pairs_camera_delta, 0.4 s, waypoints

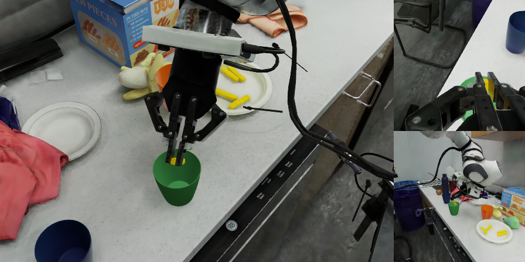R -33 39 617, -22 97 -3, -96 -21 20, 11. Camera 612, 0 -65 -76

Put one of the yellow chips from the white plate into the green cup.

position x=-2 y=+20 z=+23 rotation rx=+0.8 ry=-0.6 rz=+0.1 grip=-11
